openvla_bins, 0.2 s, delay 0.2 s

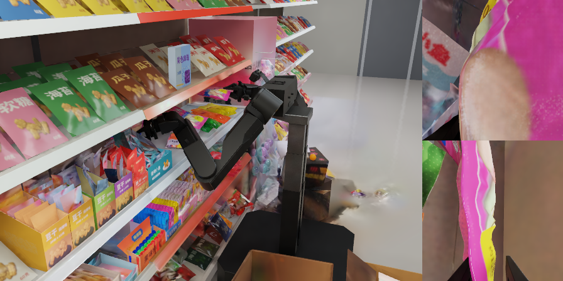R 73 -265 2100, -95 0 -32, 14 -89 -44, 26. L -319 -31 1615, -95 31 -7, -24 -57 79, 46. Camera 644, 0 -94 -34

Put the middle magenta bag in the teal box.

128 128 128 128 128 128 0 142 127 132 126 129 128 120
